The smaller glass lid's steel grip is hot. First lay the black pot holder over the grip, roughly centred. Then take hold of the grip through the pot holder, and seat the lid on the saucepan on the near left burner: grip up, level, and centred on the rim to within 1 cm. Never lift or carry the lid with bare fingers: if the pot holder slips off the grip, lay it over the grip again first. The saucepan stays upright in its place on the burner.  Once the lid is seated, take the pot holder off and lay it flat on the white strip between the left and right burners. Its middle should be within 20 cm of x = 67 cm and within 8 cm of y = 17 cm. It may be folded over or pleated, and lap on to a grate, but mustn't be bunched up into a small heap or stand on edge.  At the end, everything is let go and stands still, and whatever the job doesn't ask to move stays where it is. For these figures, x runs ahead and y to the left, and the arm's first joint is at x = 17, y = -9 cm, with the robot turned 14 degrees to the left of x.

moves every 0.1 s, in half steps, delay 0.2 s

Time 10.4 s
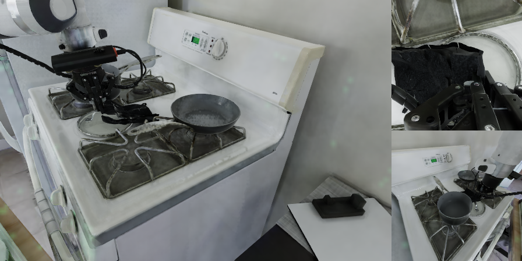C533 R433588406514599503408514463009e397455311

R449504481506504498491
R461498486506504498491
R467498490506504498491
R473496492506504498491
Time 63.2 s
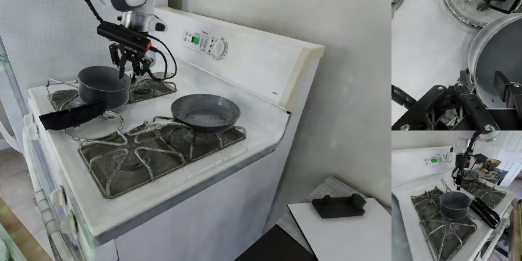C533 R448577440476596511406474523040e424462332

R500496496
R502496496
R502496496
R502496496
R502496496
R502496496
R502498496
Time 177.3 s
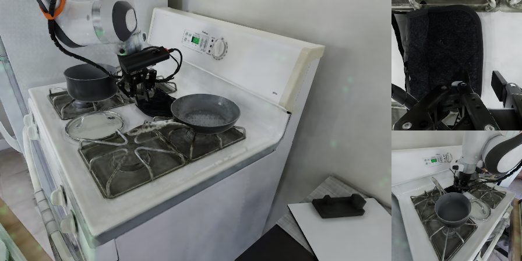C533 R460594435515598510422518440034e427464334

R500520504
R500516506
R500518506
R500518506500498502500
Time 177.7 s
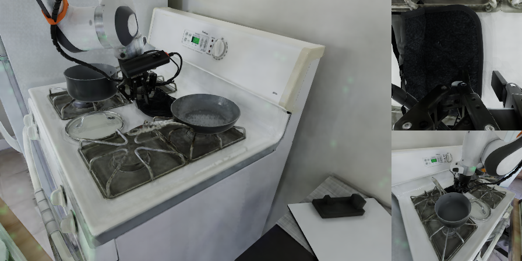C533 R460597435514598510422518440034e428465335

R500516506
R500518506
R500518506
R500516506
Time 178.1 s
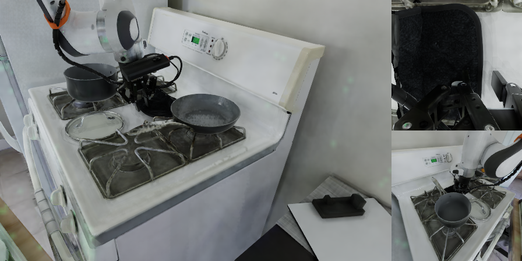C533 R460599435514598510422517440034e430466336

R500518506
R500518506
R500516506
R500518506
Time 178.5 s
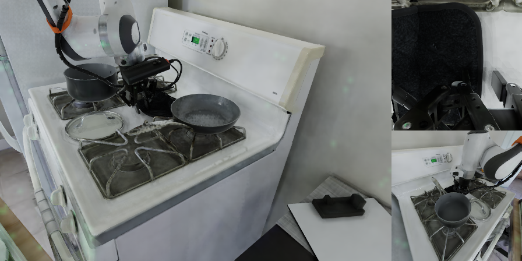C533 R460602435514598510422517439034e431467337

R502518506
R500518506
R500524504
R500500500500500500500
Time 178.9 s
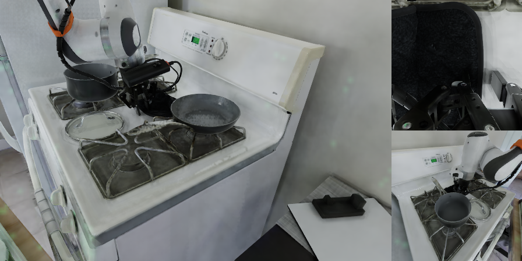C533 R461603435515598511423518440034e432468337

R500500500
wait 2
R500506500
R500512500
R500512500500500500466
R500512500500500500466
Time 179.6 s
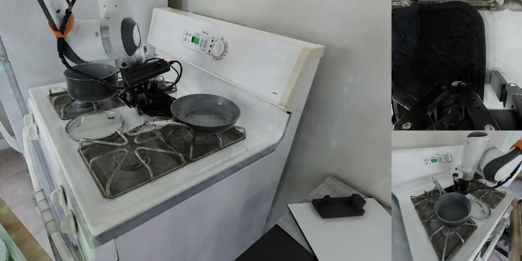C533 R461603435515598511423519440034e432468338

R498512498500500502469
R494514494498500502479
R492518492498500502488
R492518492496500504491
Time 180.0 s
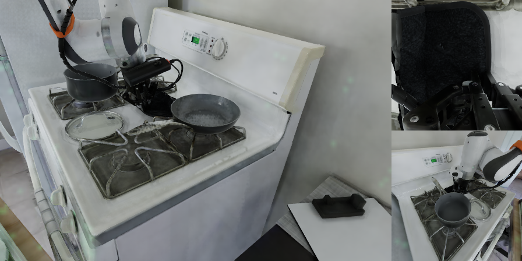C533 R462602436517598512423521440009e432468338

R492518492496500504491
R492518492498500504491
R492516492
R492516492
R492516492
R492516492
R492516492
R492516492
R492516492
R492516492
R492516492
R492516492
R492516492
R492516492
R485506487
R479496481496502504491
R468476472494504506491
R456456461494506508491
R447436447494506508491
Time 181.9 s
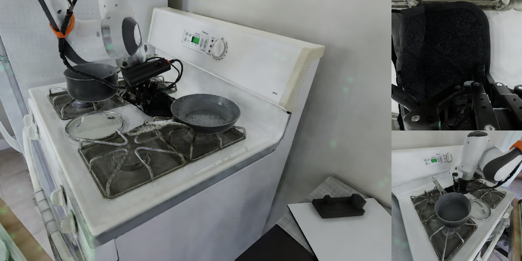C533 R461602436516598512422520441009e431467337

R448420435494506502491
R455412423494506498491
R457410414492506494491
R472434426492502492491
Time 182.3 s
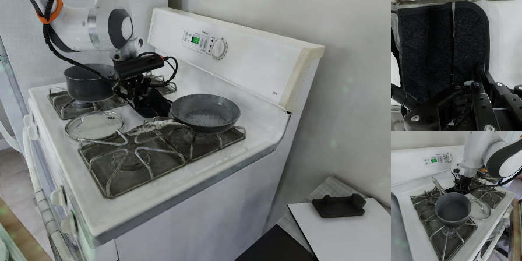C533 R453594433510599512418515445009e422463333

R488456441493500490491
R499476456494498492491
R504488466494498496491
R506494472494498498491
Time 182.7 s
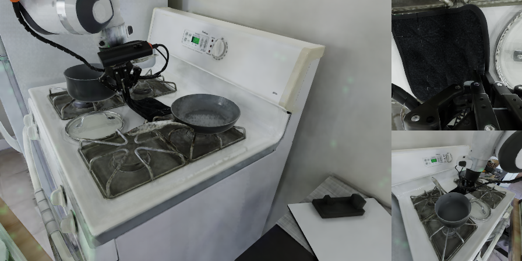C533 R449587427512599511417516447009e408458328

R507494476
R507494478
R505494482
R503494486
